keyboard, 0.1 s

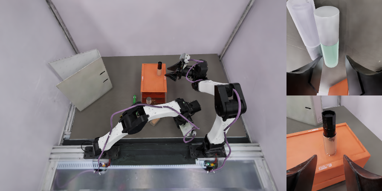R 126 722 597, -93 0 36, 36 1 93, 48. L 201 892 366, 20 98 8, -93 22 -31, 41. Camera 924, -3 86 51, 100 4 0

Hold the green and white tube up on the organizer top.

-
